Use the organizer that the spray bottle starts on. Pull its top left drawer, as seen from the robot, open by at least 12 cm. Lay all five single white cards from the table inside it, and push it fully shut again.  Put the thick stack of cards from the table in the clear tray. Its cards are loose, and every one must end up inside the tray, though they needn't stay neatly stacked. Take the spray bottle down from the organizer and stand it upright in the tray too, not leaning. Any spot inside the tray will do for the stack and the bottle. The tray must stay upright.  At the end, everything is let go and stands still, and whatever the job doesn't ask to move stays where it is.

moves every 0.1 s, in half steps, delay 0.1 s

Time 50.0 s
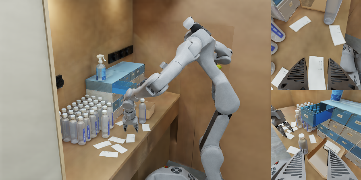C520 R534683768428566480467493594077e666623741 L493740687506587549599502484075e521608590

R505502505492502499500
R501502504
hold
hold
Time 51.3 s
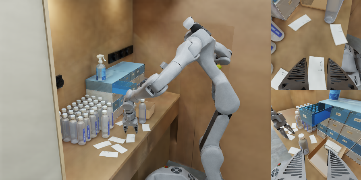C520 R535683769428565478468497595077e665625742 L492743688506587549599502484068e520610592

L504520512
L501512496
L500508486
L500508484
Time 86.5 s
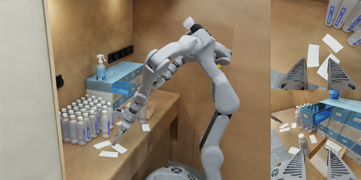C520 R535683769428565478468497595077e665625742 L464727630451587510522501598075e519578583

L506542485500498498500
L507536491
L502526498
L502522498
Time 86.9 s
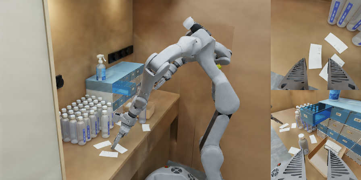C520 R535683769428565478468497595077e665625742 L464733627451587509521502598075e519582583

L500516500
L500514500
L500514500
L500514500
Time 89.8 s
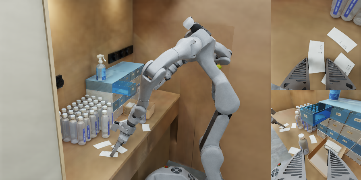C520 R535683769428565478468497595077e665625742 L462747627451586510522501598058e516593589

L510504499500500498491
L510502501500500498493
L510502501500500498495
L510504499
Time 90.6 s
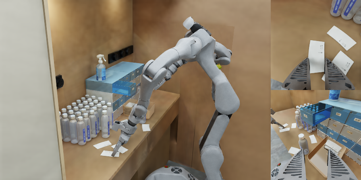C520 R535683769428565478468497595077e665625742 L464746627452587510521501598051e516591588

L492458497
L490480499
L496496499
L498496498
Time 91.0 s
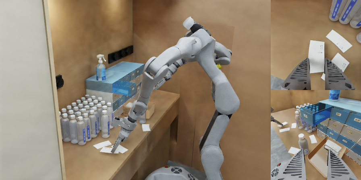C520 R535683769428565478468497595077e665625742 L463740627451587510521501598051e518586585

L498496498
L498498498
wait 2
L502476512498502500500
L506454525
L506432558500506498500
L512424579501508496500
L514418593501508496500
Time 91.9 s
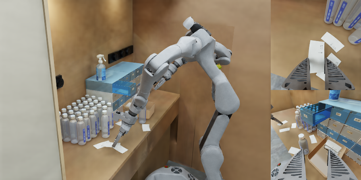C520 R535683769428565478468497595077e665625742 L466731634453588510524502597051e518581584

L514418595499508496500e493468507
L514420595499508496500e490470512
L525428587499508494500
L523428590499510496500
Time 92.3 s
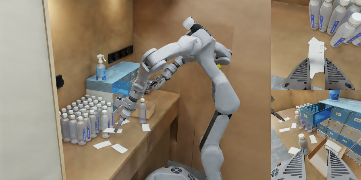C520 R535683769428565478468497595077e665625742 L469715652456589512528502596051e516574586

L518424594499510496500
L520424594499510496500
L519422592499510496500
L521424592499510496500
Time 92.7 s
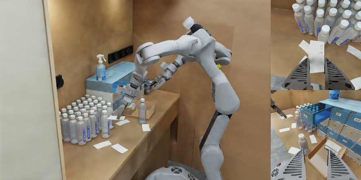C520 R535683769428565478468497595077e665625742 L473700670460591514534501594051e512565594

L519424592499510496500e480432572
L519426590499510496500e485426577
L510418596500510498500
L510420596500510498500
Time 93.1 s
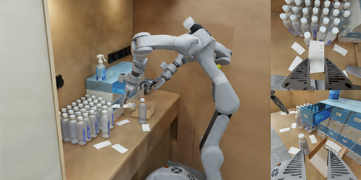C520 R535683769428565478468497595077e665625742 L478683690465592516540499592051e508553608

L515424589498510498500
L517426587497508496500e511434577
L517426588499508496500e518432580
L507424600500512498500
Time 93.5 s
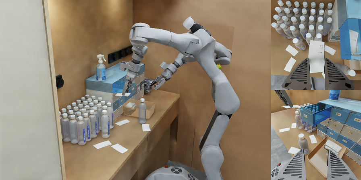C520 R535683769428565478468497595077e665625742 L481670705468594516544499590051e509544620

L503430601499512496500
L491454588499516492500
L481474576497518490500e511488575
L482486571498520488500e512498581
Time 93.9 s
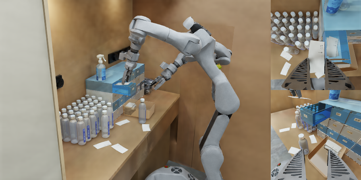C520 R535683769428565478468497595077e665625742 L480658723474595518552498585051e511537634

L487488550499514492500
L497494551499508494500
L504500568499506494500
L505504578499508494500
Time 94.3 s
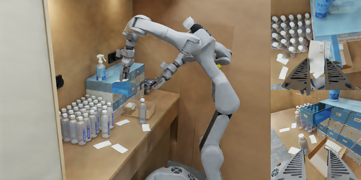C520 R535683769428565478468497595077e665625742 L477656734480596519559496580051e512538646

L509510549499506494500
L516530540
L517548544
L514544540
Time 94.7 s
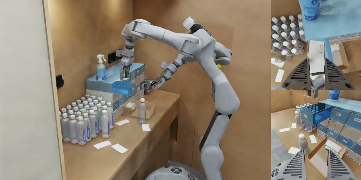C520 R535683769428565478468497595077e665625742 L478659744482597519562496578051e512544656

L509552523
L505568507
L507564503
L509550505
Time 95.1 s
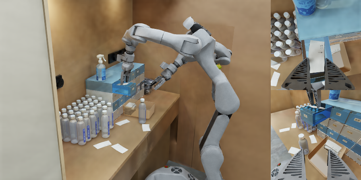C520 R535683769428565478468497595077e665625742 L478669747482597519562496578051e512551661

L507542505
L505526505502498500514
L503510506502498500506
L503502504
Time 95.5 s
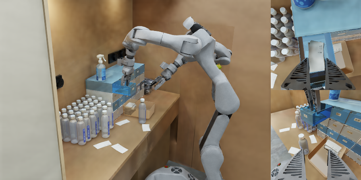C520 R535683769428565478468497595077e665625742 L479676747482596519562496579057e511554661

hold
hold
hold
L502474502
L500446502
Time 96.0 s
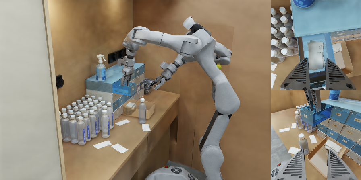C520 R535683769428565478468497595077e665625742 L479675748482596520561495579057e511554661

L500426502
L498424498
L496452499
L496482499
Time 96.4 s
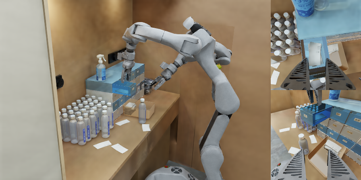C520 R535683769428565478468497595077e665625742 L480664748483596520562495579057e513548660

L498496500
L500496500
hold
hold
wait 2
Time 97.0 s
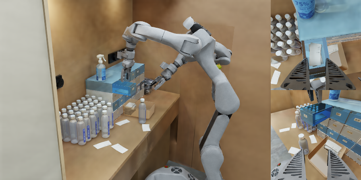C520 R535683769428565478468497595077e665625742 L479662748482596520561495579057e513547658

hold
L500496476500502500505
L499492450500502502505
L490494431502500502513
L489496427502500502511
L491498425503500504506e498468428
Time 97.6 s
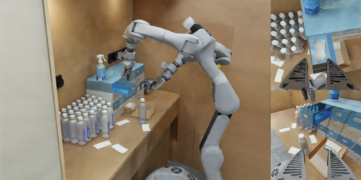C520 R535683769428565478468497595077e665625742 L480662738482596520563495578067e511543650

L493498454e506470461
L492500457503502504506
L494510444503502504506
L496516430502502502505
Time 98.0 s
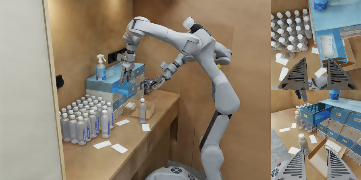C520 R535683769428565478468497595077e665625742 L479663726481596521564496577072e511539640

L496508458
L496516460504502501500
L496528448505504503500e503496453
L498534434503502504500e504498443
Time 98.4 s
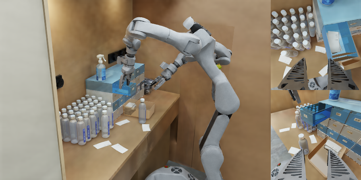C520 R535683769428565478468497595077e665625742 L479667716480595523566496575075e510539629

L497514464
L499522468504500501500
L498536456505502503500
L502548443503504504500
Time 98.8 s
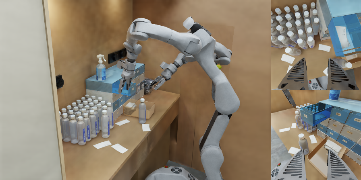C520 R535683769428565478468497595077e665625742 L478672706477594524567497574075e510540621

L503530467
L506530469504500499500
L502540457504502501500
L506550443502502502500
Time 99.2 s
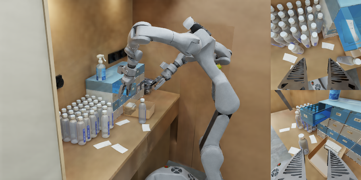C520 R535683769428565478468497595077e665625742 L478679697476594526568498573075e510544613

L505530467
L504530469504502501500
L502540457505504503500
L506552445
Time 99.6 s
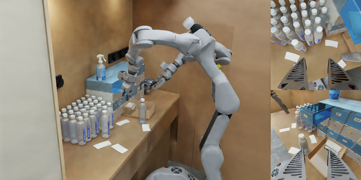C520 R535683769428565478468497595077e665625742 L478686689474593527570499571075e511548605

L506530469
L504530469502502502500
L502540457505504503500
L508550444504502501500e520544443
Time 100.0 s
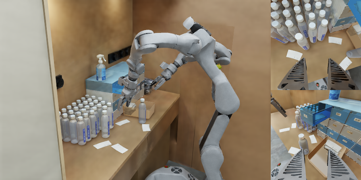C520 R535683769428565478468497595077e665625742 L478693680473592529571499570075e512553598

L505530467
L511536464502502500500
L505544453
L508552442502502502500
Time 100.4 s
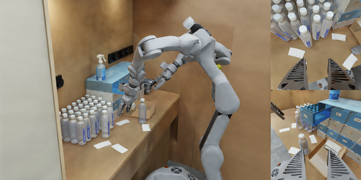C520 R535683769428565478468497595077e665625742 L479702670472591531573499568075e516559590

L501530465
L503530465502500502500
L499540454503504504500
L504552441502502502500
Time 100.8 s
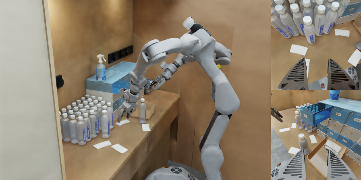C520 R535683769428565478468497595077e665625742 L479707663470590532574500567075e519563584

L501530465e522528471
L501532464502500502500e524526472
L507546449502502502500
L507554438502502502500
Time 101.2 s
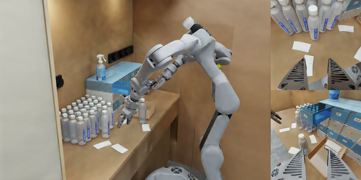C520 R535683769428565478468497595077e665625742 L479714655469589534575501566075e523569579

L501530464
L503534463502500502500
L502542455503504504500
L506550445
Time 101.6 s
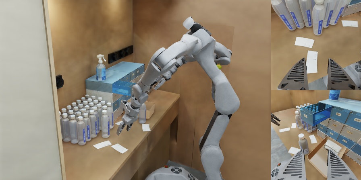C520 R535683769428565478468497595077e665625742 L478722647468588536577502564075e527573575

L505534463
L501534480502500500500
L501538492
L501540494
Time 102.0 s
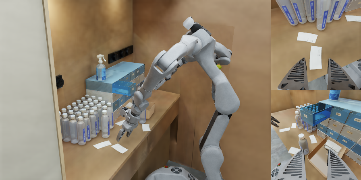C520 R535683769428565478468497595077e665625742 L478729640467587537577502564075e527577575

L505534495
L506528497
L504522497
L504518497
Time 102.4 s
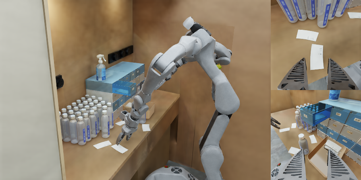C520 R535683769428565478468497595077e665625742 L477734639467587537577502564075e525580577

L504516497500502500500
L504514499
L502512500
L502512500
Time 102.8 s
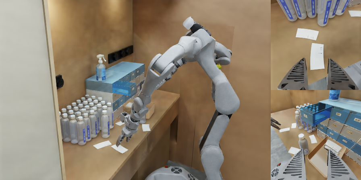C520 R535683769428565478468497595077e665625742 L477736639467587537577502564075e523582578

L502512500
L504508499
L504504499
L504502499
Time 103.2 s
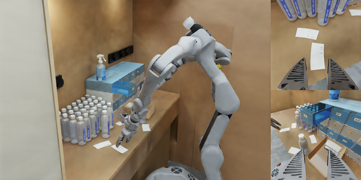C520 R535683769428565478468497595077e665625742 L477738639467587537577502563075e522583579

L504502499
L504502499
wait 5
L495516509500500500495
L490532516500498500495
L491540522500498500490
L493542519500498500494
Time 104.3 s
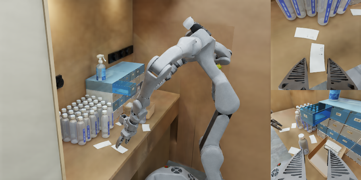C520 R535683769428565478468497595077e665625742 L476741641467587537577502564068e521585582

L501530508
L511520494
L512512488
L510510486
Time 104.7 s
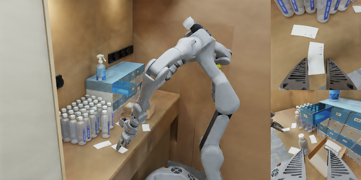C520 R535683769428565478468497595077e665625742 L476746642467587537577502564064e518590585

L505504491500500500495
L501502494500500500495
L503502493
L503502495
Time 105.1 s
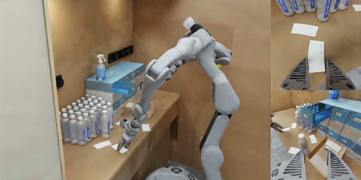C520 R535683769428565478468497595077e665625742 L477747641467586538577502564059e519590584

L503502495498500498494
L505502495498500498494
L505502493498500500490e507502493
L503500492498498500495e508500489
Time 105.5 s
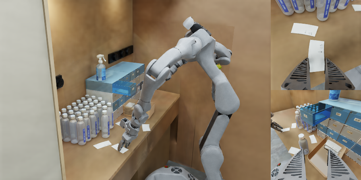C520 R535683769428565478468497595077e665625742 L477747641467587538577502564052e519590584

L507500493
L505500495
L502492498
L500482498
